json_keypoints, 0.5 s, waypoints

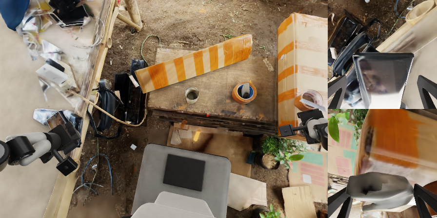R 363 -454 153, 13 -37 -92, 94 34 0, 76. L 131 432 315, 7 14 -99, -74 67 5, 89. Camera 162 28 919, 23 14 -96, 19 -98 -10
{"right": {"points": [347.6, -409.8, 263.5, 318.4, -469.9, 152.9, 408.3, -437.6, 152.9]}, "left": {"points": [122.8, 414.6, 434.0, 90.1, 468.2, 318.0, 171.3, 395.1, 313.0]}}

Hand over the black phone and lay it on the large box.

{"right": {"points": [347.3, -409.4, 249.7, 337.7, -464.3, 139.9, 389.7, -445.6, 139.9]}, "left": {"points": [122.8, 411.4, 416.0, 89.9, 465.1, 300.0, 171.1, 391.1, 294.9]}}
